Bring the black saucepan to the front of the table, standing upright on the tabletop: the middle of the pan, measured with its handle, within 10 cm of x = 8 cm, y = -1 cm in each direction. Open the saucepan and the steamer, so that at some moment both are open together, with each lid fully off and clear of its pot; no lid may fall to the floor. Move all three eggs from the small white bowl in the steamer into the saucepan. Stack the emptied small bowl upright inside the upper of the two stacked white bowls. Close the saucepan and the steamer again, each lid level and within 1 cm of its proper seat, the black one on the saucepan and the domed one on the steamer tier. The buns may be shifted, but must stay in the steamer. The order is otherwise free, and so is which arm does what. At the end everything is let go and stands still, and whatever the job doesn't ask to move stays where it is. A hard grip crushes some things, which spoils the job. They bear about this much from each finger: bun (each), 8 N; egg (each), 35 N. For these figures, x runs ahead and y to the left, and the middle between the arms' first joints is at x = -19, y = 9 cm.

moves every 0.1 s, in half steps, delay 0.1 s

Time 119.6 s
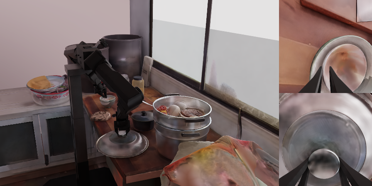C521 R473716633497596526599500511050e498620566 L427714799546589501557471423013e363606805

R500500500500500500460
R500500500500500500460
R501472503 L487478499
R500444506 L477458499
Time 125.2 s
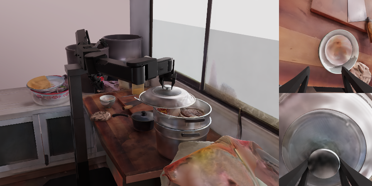C521 R546634631504597525598501480050e495580560 L417695800546589502557472423059e389576811

R558484458501520496490 L497502497
R551486464501516496490
R549486470503512497490
R556486468503514497490
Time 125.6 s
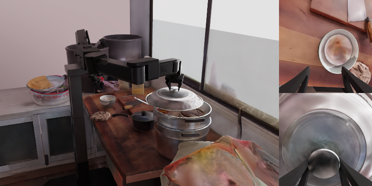C521 R556634623507597524595501469050e495579561 L417695800546589502557472423059e389576811

R549488470503514497490e507484509
R537490478503510497490e507482509
R527490487501506496490
R523490496504504495490
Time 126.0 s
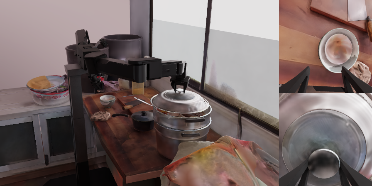C521 R563636618508597523593501462050e497578563 L416695799546589502557472423059e389576811

R515496500
R512500498
R510504496501502498490
R510504496 Le488500497
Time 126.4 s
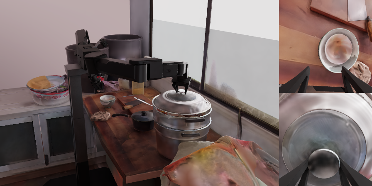C521 R564637617509597524592501462050e498578563 L416695800546589502557472423059e388576811

R512502496501504496490 Le488500497
R509496499
R506490500
R506488500
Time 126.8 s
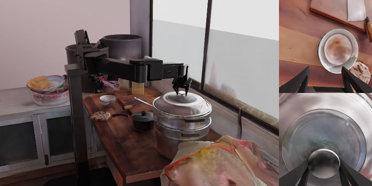C521 R565639616509597523592501460050e498579564 L417695799546589502557472423059e387576811

R506488502
R506488500
R506488502
R506488502
R506488500
R506488500
R504492501
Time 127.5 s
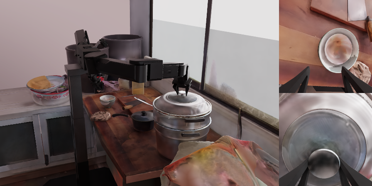C521 R566639616510597524592500460050e498578564 L416695799546589502557472423059e387576811

R501496503
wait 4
R499506502
R497512501
R496518499
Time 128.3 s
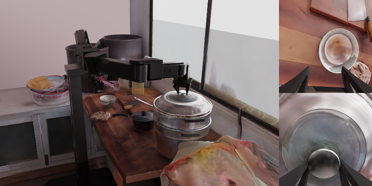C521 R566638617511596525592500460050e498578564 L416695800546589502557472423059e387576811

R493524495
R491528494
R491530494
R491524494
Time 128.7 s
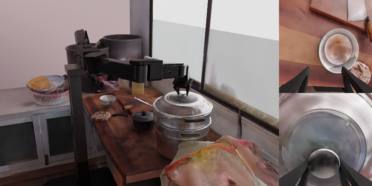C521 R567640617512596525592499460050e499579564 L416695800546589502557472423059e387576811

R490520492
R491516494
R491516494
R492516493
R490516492
R492516493
